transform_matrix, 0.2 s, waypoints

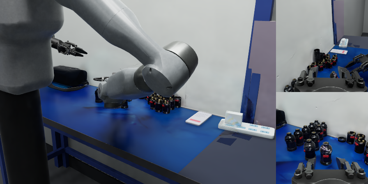R 461 -48 74, 78 48 -40, 53 -85 0, 51. L 470 190 252, 37 -87 -32, -93 -37 -8, 51. Camera -461 -743 475, 79 52 -31, 55 -83 0
right matrix: 0.341 0.525 0.780 0.461 0.209 -0.851 0.482 -0.048 0.916 -0.001 -0.400 0.074; gripper: 0.051
left matrix: 0.052 -0.927 0.370 0.470 -0.328 -0.366 -0.871 0.190 0.943 -0.076 -0.323 0.252; gripper: 0.051

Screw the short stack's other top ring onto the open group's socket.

done
